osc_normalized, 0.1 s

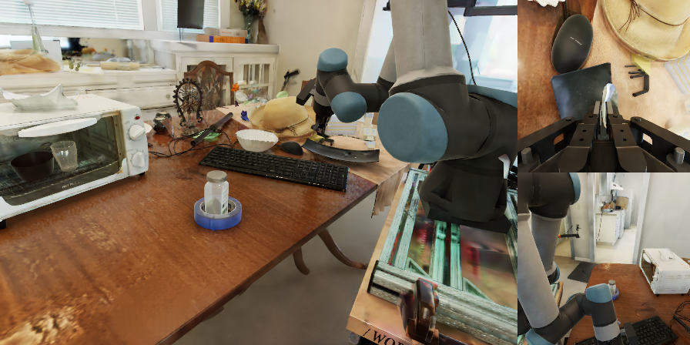R 334 -358 102, 6 -57 -82, -29 -79 53, 6. Camera 241 653 388, 26 -87 -42, -95 -31 6

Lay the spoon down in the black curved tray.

[0.002, 0.000, -0.015, 0.000, 0.000, 0.000, 1.00]
